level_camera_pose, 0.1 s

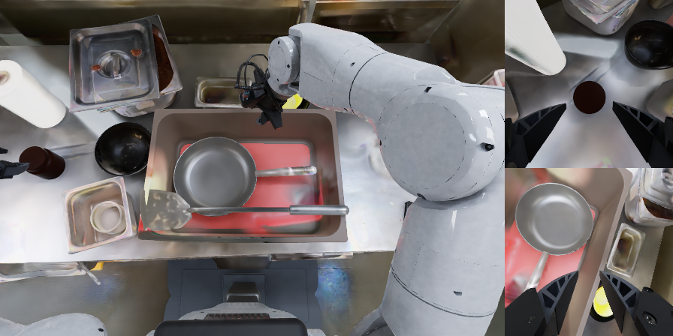R 28 651 373, -29 95 9, -34 -20 92, 36. L -632 720 265, 21 91 36, 87 0 -50, 89. Camera 857, 2 95 32, 100 -2 0
R507663343471595509466480592036 L342680316521591536587500450089

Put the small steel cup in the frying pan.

R506663346474596512483483597036 L342680316521591536587500450090
